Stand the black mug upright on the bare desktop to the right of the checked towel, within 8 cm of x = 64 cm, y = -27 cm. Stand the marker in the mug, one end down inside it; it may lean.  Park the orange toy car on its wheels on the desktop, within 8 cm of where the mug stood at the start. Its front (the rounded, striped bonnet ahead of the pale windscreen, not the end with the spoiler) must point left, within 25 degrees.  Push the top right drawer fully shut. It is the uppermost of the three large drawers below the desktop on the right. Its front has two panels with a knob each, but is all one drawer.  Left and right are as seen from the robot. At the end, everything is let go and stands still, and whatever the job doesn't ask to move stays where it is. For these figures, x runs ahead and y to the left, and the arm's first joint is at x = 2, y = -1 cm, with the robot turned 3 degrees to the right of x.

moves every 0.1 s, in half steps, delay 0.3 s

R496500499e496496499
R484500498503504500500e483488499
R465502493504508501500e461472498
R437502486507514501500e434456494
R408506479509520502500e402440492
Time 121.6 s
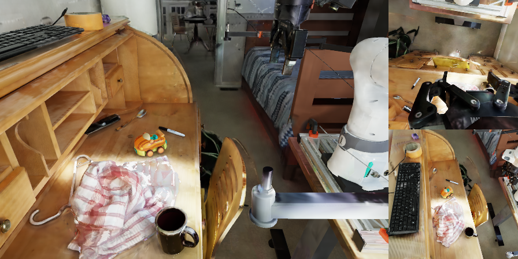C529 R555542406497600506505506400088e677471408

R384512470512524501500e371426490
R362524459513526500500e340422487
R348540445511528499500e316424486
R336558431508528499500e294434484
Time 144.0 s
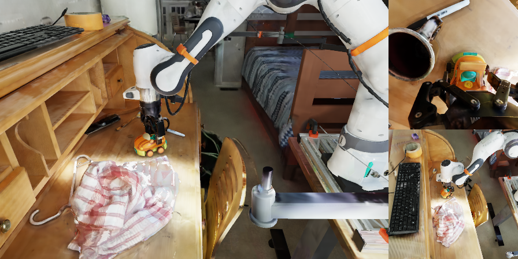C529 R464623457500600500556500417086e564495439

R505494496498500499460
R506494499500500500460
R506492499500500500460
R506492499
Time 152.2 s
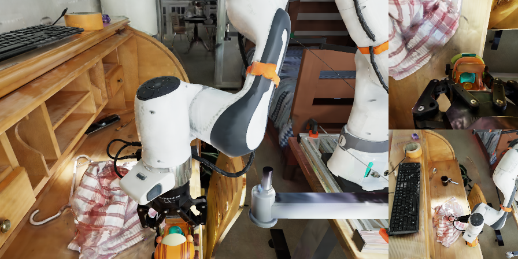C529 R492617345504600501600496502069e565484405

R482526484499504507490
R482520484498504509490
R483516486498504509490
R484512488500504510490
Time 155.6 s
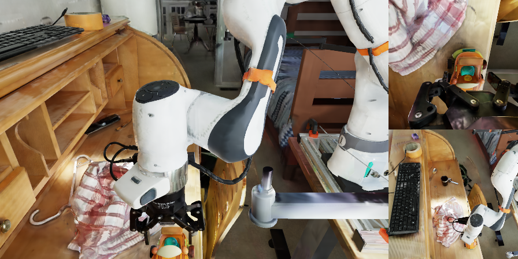C529 R488616341500600497600500500088e565485406

R521492590513482500500
R516498586512482504493
R510496589512480507493
R507496599514478508495
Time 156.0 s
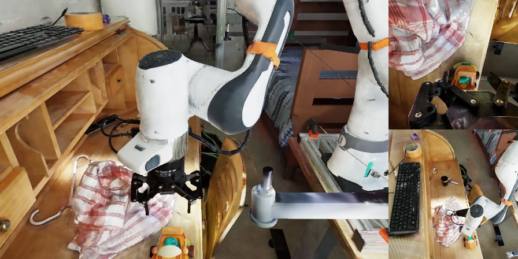C529 R487608354498600501600502508088e571478409

R504494586511482509500
R501492590511482509500
R500494594511480509500
R500494604513478510500
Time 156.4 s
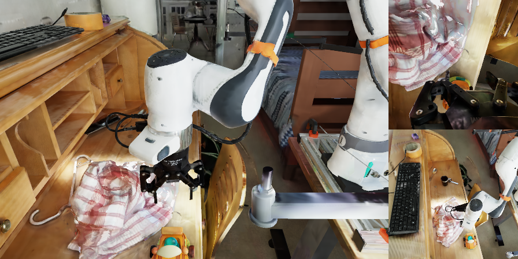C529 R489609366498600505599501516080e574475413

R501492587511482509500
R501492590513482510494
R500492591514480508494
R500494601514478508495
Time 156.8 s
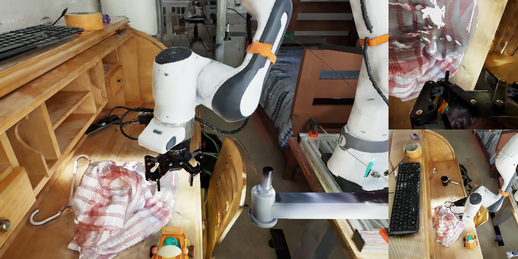C529 R489610378495600507597503524081e576474416

R500492584511482509500
R501492587511480509500
R500492591511480509500
R501494600514478508500
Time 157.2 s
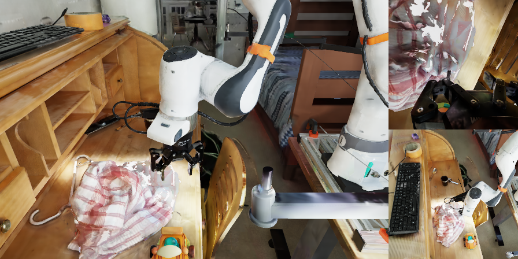C529 R489611390493599510594504533075e578472419

R500492584511482509500
R501492587511482509495
R500492588511480509495
R499492598512478507500
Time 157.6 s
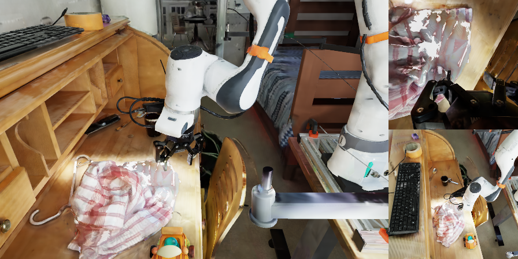C529 R489612403489599513591505541075e580471422

R500490581511482506500
R500492584512480507500
R500492588512480507500
R501494597512478507500
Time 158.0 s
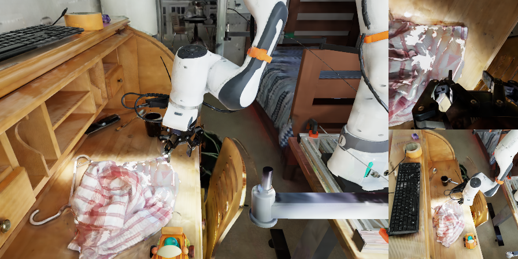C529 R489613415486598515587505549070e582471425

R500492581509482507500
R500492584509482507494
R499494586509480507494
R497496594512478507495
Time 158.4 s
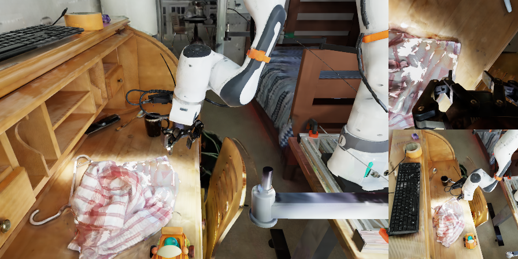C529 R489614427482597518583505556070e583471428

R498496577509482505500
R499500580509482505500
R496502583508480506500
R493504593509478507500
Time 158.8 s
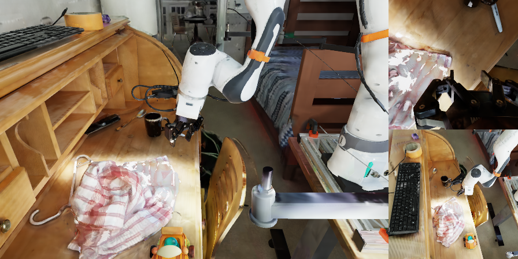C529 R489614440478595520577505563063e584471431

R491506579508480506500
R489506583508480506495
R484506586508480506495
R483506593509478505500
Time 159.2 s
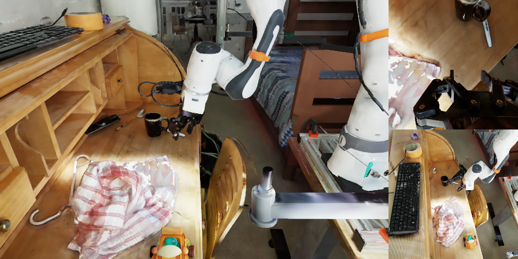C529 R491614451474594522572504570063e585472435

R483506581509482505500
R483508573508482506500
R484508563506484505500
R484506556506486505500
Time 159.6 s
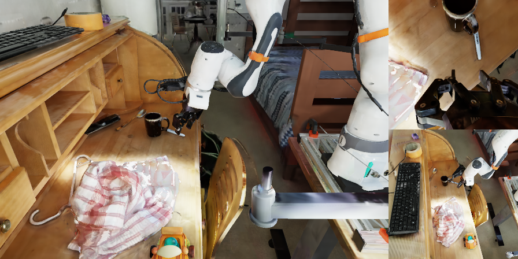C529 R491615463471593522566502575058e585474439

R485504552505488504500
R486502545505488504500
R485502539505490504500
R486502535505490504500
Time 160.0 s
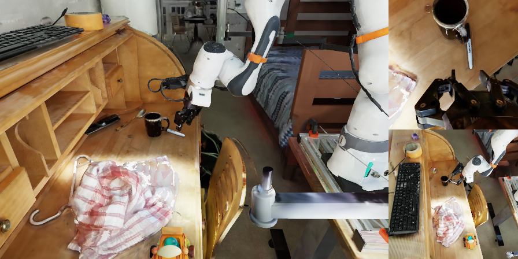C529 R491616471468592522561502579058e585476443

R487502530505492504500
R488502531505492504500
R488502531505492504500
R489500527503494502500
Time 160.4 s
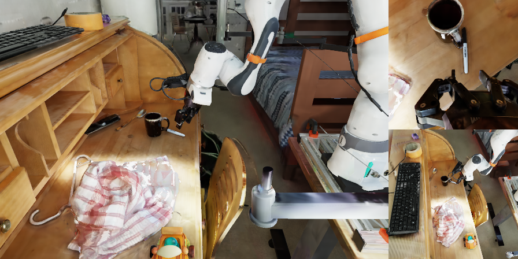C529 R490616476467592522558501582058e585477445

R488500521503494502500
R489500517
R489500511
R489500511
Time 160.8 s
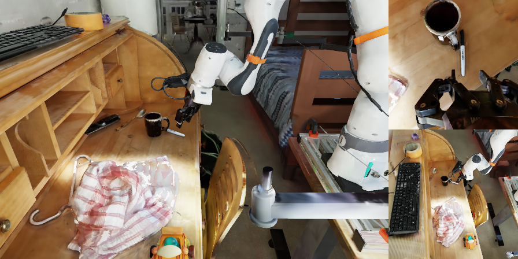C529 R490616478466591523557501582058e585478446

R489500511
R490500510
R494500508
R498500503
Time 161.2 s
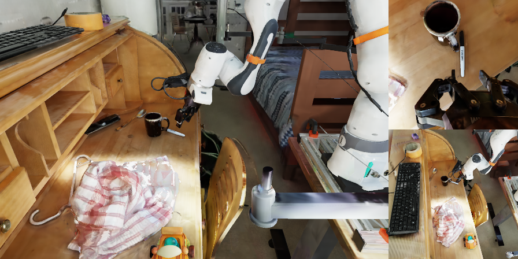C529 R490616479465591522556501583058e585478447

hold
hold
hold
hold
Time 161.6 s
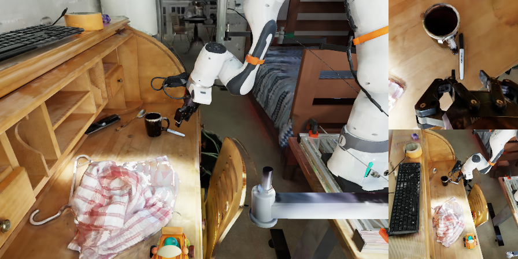C529 R489616480464591523555501584058e585479447

hold
hold
hold
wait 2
R496516499500502500482
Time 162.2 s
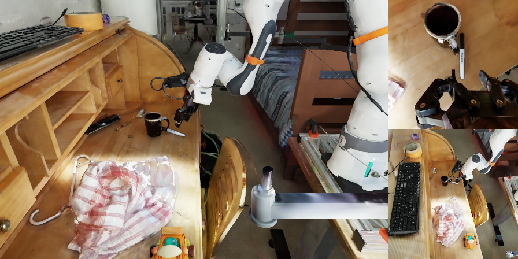C529 R489616480464591523554501584058e584479447

R490534497500500500482
R482556501500502500484
R472572506499502502494
R471568508
R473556509
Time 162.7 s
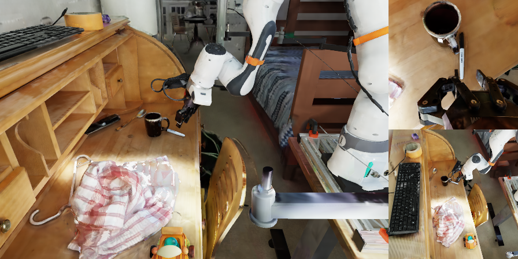C529 R489619480465591524554499584040e582481447

R479536507496504502494
R484520505499504502494
R488510503499504502492
R492504501
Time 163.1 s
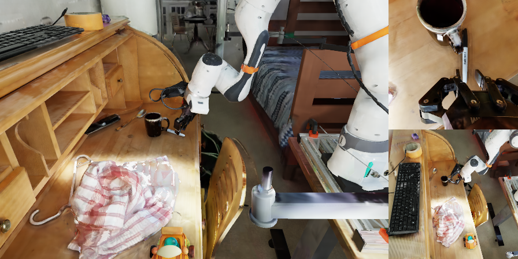C529 R486627481465591523554499584038e578486448

R494504501
R497504500
R497506500
R498506499
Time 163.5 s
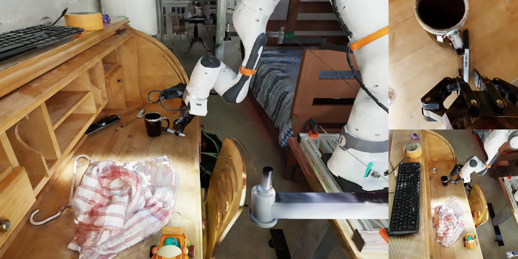C529 R485627481465591523554499584030e576487449

R498504499
hold
hold
hold
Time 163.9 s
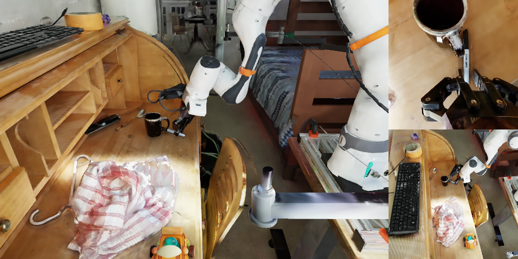C529 R485628481465591523555500583030e576488449

R502498501500498500470
R502498501500498500470
R502498501500500500472
R502498501500500500482
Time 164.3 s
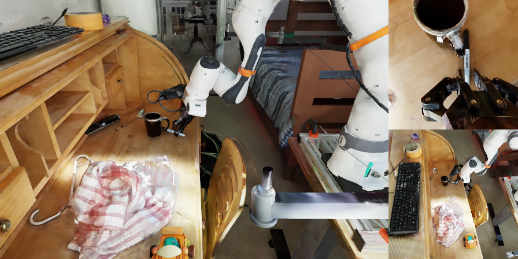C529 R485628481465591523555500583028e576488449

R502498501500500500490
R502498501500500500490
R502498501500500500490
hold
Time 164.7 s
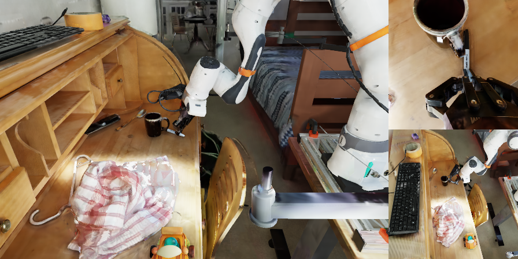C529 R485628481465591523555500583010e576488449

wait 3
R500478500
R500458500
R501424498
R508400496
R518384494
R526378492502498494490
R531412489502498491490
R534452489502498491490
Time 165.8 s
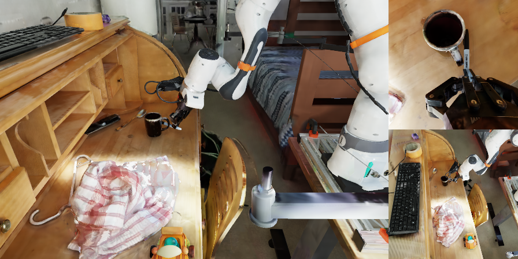C529 R481619482462590522555503583010e581484450

R534486486502498491490
R528504487499498492490
R521508489499500492490
R519504492499500494490
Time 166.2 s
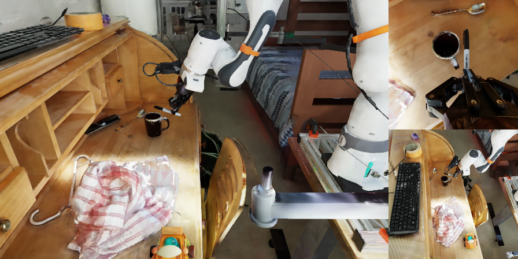C529 R482604483462589524555502583010e589476448

R512500494
R508498496
R506496499
R503496500
